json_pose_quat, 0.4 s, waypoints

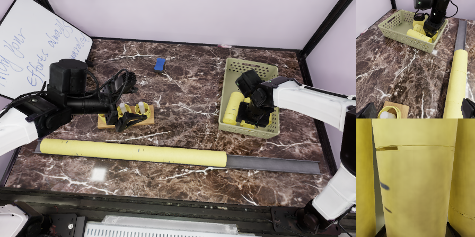R 341 -283 32, 14 -14 -98, -30 -95 9, 55. L 308 102 220, 26 -84 -47, -95 -30 1, 92. Camera 0 5 724, 45 -3 -89, -2 -100 2
{"right": {"position": [0.341, -0.283, 0.032], "rotation": [0.057, 0.984, -0.148, 0.078], "gripper": 0.055}, "left": {"position": [0.308, 0.102, 0.220], "rotation": [0.306, 0.694, -0.504, 0.412], "gripper": 0.092}}

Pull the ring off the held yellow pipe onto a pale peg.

{"right": {"position": [0.343, -0.283, 0.033], "rotation": [0.058, 0.984, -0.149, 0.081]}}
